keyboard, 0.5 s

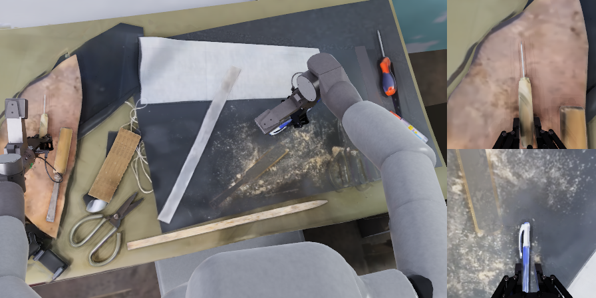R 182 1288 381, -12 99 -8, -54 0 84, 18. L -484 1261 321, -3 84 54, 100 2 2, 19. Camera 1301, 0 97 22, 100 0 0

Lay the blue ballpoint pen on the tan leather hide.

R> r2 s1 x18 L> w1 z14
